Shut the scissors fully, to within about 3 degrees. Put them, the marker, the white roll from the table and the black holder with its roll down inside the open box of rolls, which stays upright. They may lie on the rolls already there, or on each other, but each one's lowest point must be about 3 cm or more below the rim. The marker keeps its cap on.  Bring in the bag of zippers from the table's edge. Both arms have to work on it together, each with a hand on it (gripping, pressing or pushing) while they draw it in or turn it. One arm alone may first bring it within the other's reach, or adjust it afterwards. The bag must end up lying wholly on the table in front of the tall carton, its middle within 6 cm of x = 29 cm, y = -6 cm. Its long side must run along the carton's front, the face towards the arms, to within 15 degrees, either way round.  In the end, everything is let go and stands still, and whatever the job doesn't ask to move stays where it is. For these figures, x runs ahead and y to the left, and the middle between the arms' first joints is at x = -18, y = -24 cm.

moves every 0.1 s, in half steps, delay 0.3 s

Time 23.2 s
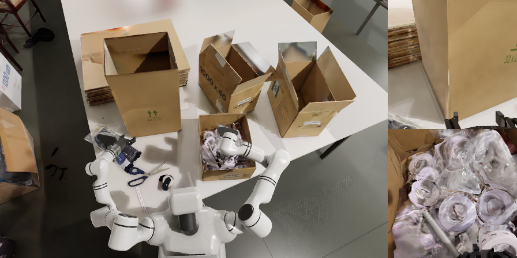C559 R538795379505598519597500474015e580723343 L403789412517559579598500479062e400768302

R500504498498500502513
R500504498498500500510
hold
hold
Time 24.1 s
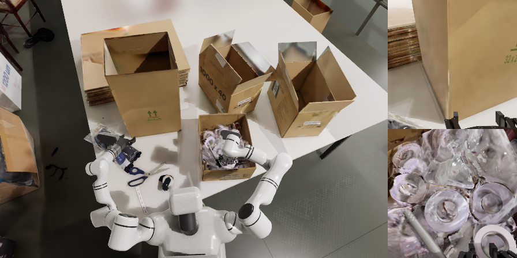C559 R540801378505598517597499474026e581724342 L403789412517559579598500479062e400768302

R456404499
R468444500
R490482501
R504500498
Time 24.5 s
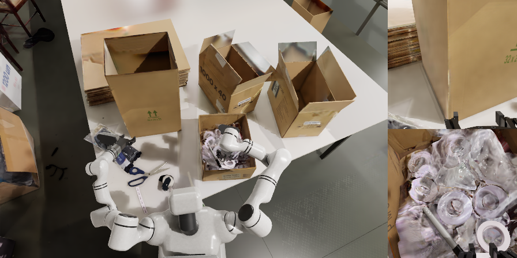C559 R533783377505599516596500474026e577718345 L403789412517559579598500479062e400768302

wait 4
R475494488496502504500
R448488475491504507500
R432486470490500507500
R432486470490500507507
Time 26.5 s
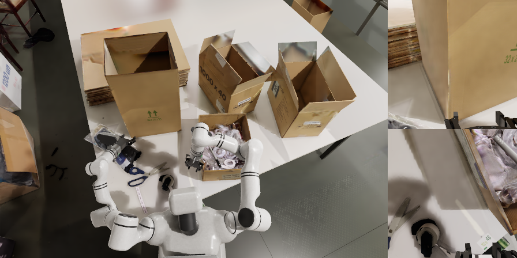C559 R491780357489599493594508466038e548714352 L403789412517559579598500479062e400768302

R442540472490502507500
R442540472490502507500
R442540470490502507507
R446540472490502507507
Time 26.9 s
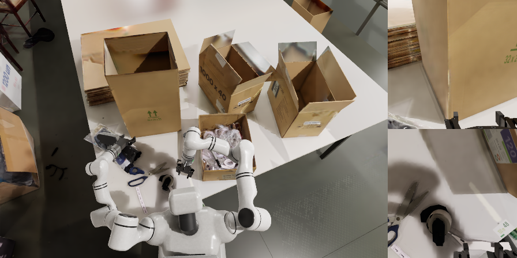C559 R479788352484598486593510464042e542720352 L403789412517559579598500479062e400768302

R452534475490502507500
R463526482494500506500
R471522486496500504500
R475518488496500504500
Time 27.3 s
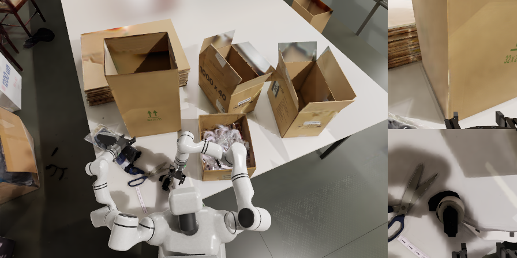C559 R469796347478595479591512461049e536725351 L403789412517559579598500479062e400768302

R477514490
R480512493498500502500
R484510493498500502500
R486510495498500502500
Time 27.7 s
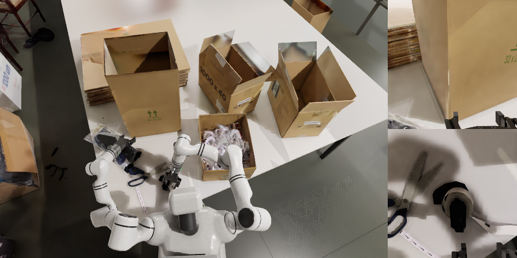C559 R464799344476594476591513460049e533728350 L403789412517559579598500479062e400768302

R486510495498500504500
R486510495
R488508495
R490506497
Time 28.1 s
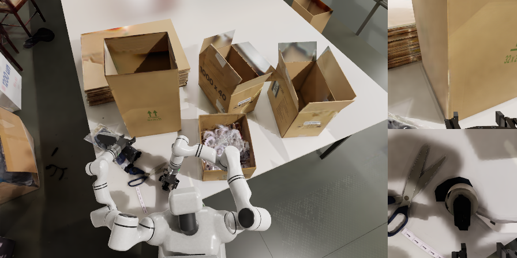C559 R461801343475593475590513459049e531730349 L403789412517559579598500479062e400768302

R494502500
hold
hold
hold
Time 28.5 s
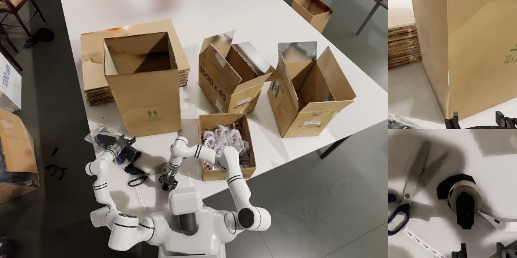C559 R460802342475593474590513459049e528730348 L403789412517559579598500479062e400768302

R489520511511500489500
R480540523520500475500
R475554520524498471500
R475562516524496471500
R484544507515496481500
R492528497507498492500
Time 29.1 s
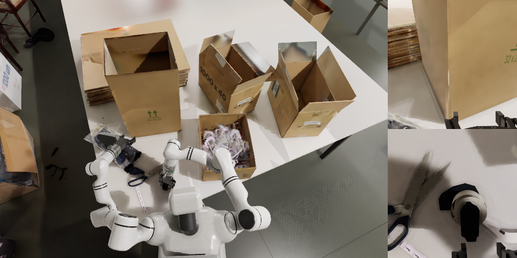C559 R457809347488598485591505460049e518728344 L403789412517559579598500479062e400768302

R498524500
R500516500500500500466
R500508498498500500466
R500502500500500500478
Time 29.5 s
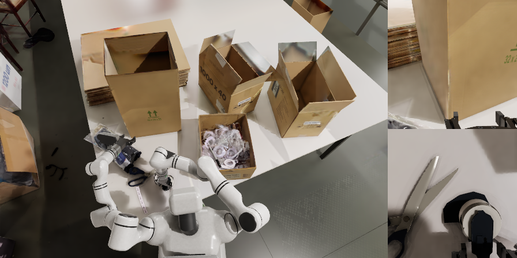C559 R455816348496600492592501461049e507728337 L403789412517559579598500479062e400768302

R500502500500500500486
R500502500500500500486
R500502500500502500486
R510468505500496498490
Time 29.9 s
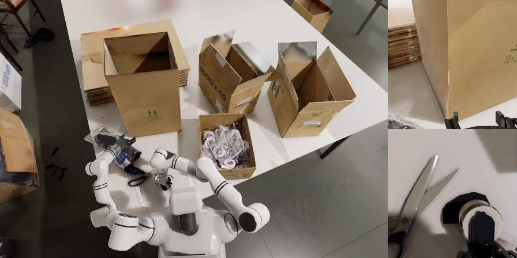C559 R455817348496600492592500462030e506728336 L403789412517559579598500479062e400768302

R519434511500488498490
R542422533502474498490
R563426546502464496490
R544456533502482498490
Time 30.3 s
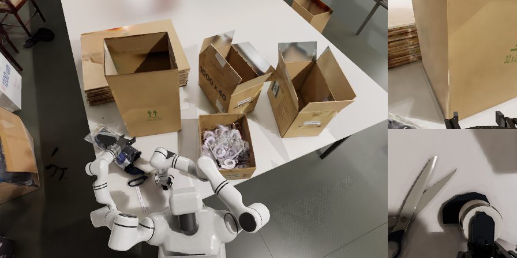C559 R457812349498600492594499465030e508726338 L403789412517559579598500479062e400768302

R513484513
hold
hold
hold
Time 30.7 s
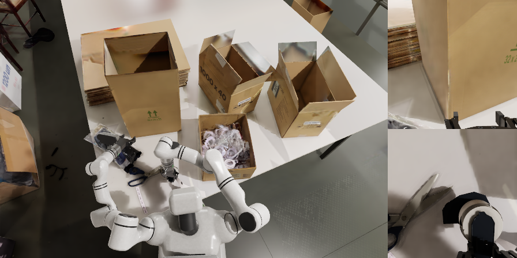C559 R465802354500600493598498480030e513721342 L403789412517559579598500479062e400768302

R529472520500482498490
R558446538500466496490
R573434551502464494490
R573434549502464494490
R573434549502464496490
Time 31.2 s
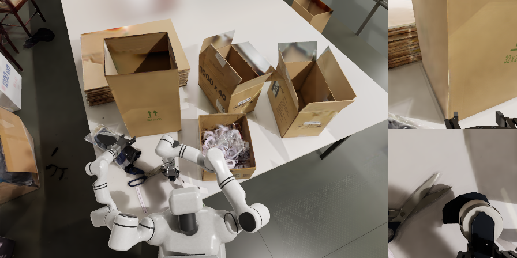C559 R470797358503600493600497493030e516718344 L403789412517559579598500479062e400768302

R573432551502464496490
R571432551502464496490
R571434549502464496490
R565444544504470496490
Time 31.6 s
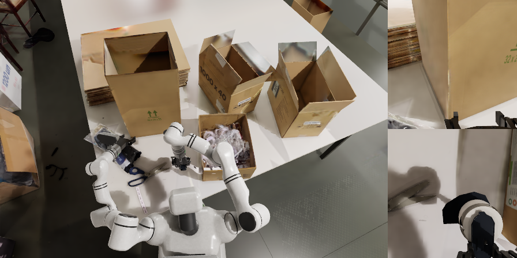C559 R485784368508600496597493523030e524710347 L403789412517559579598500479062e400768302

R558456540504474496490
R556466538502470494490
R558472538502468494490
R560478540502466496490
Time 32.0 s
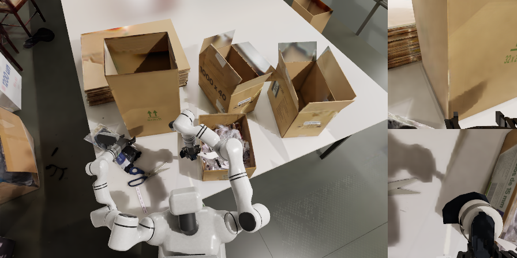C559 R498773377511599500588491547030e531704348 L403789412517559579598500479062e400768302

R562484540502464496490
R562490540502464494490
R558496538504464494490
R556498538504464496490
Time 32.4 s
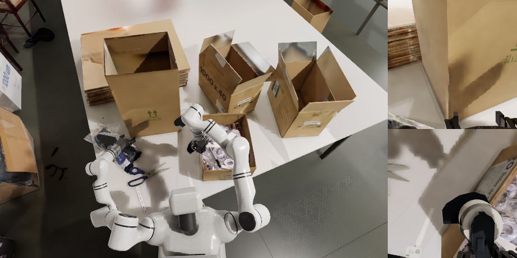C559 R509768385514599504571487569030e537701349 L403789412517559579598500479062e400768302

R556500538502462496490
R558500540502464496490
R556502538502464496490
R558504538504466494490
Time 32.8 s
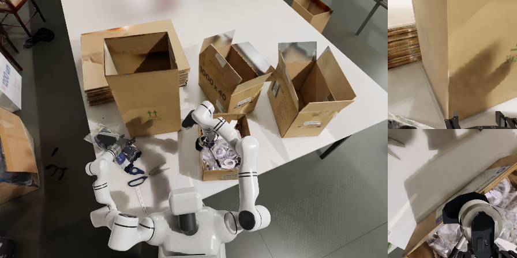C559 R521768392515598510548484587030e546701350 L403789412517559579598500479062e400768302

R556506538504464494490
R556508538502462496490
R556510538502464496490
R556514536504466496490
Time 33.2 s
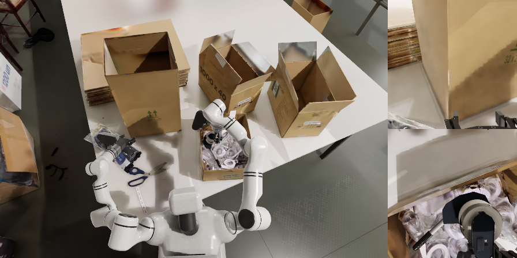C559 R531769400514598516520481596030e555702350 L403789412517559579598500479062e400768302

R554516536504464496490
R556518536502464494490
R554518536502464496490
R554520536502464496490
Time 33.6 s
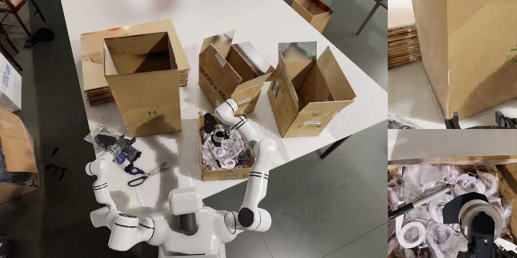C559 R542772407512597522490480597030e563704348 L403789412517559579598500479062e400768302

R556520534502466496490
R550522533502466496490
R548522533502468498490
R535532522502478500490
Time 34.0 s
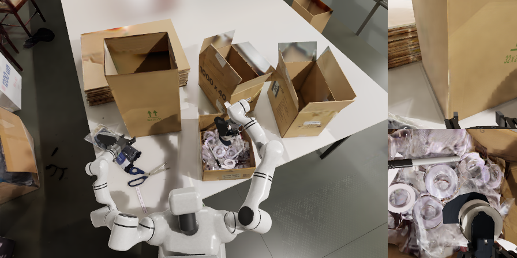C559 R553776414509596526462479590030e570707347 L403789412517559579598500479062e400768302

R521540513502490500490
R506532504
R500520500
R500510498498500500516
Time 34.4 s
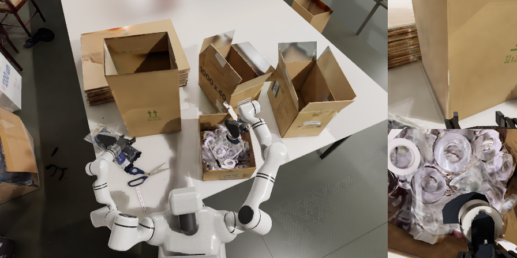C559 R560782419505596528447479582030e573710346 L403789412517559579598500479062e400768302

R502506498498500498516
R502504496498500498512
hold
hold
